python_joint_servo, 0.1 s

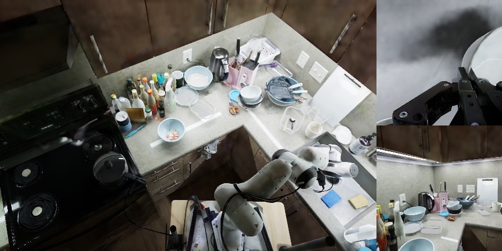R joints -52 69 -20 -71 58 125 -28, 370 -622 -98, 39 18 -90, 85 30 43, 5. Camera -256 219 1456, 53 0 -85, 1 -100 0
arm.servo_j([-0.904, 1.199, -0.346, -1.241, 1.004, 2.175, -0.483])
arm.gripper.move(0.005)

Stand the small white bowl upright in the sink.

arm.servo_j([-0.916, 1.214, -0.330, -1.230, 1.031, 2.212, -0.512])
arm.gripper.move(0.001)
